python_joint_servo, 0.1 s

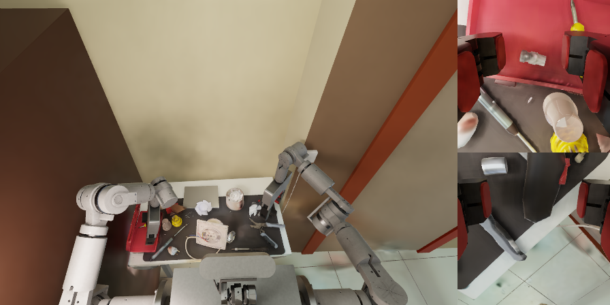R joints -21 93 -144 42 -134 95 -12, 541 -240 45, 5 -2 -100, 74 -68 5, 106. L joints 155 -98 56 76 48 63 -154, 424 403 35, -2 29 -96, 99 10 1, 84. Camera -114 32 1259, 66 -3 -75, -3 -100 1
right.servo_j([-0.373, 1.630, -2.509, 0.731, -2.346, 1.655, -0.217])
right.gripper.move(0.106)
left.servo_j([2.703, -1.711, 0.977, 1.323, 0.845, 1.103, -2.692])
left.gripper.move(0.084)

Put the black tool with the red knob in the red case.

left.servo_j([2.622, -1.736, 1.000, 1.339, 0.755, 1.114, -2.650])
left.gripper.move(0.106)
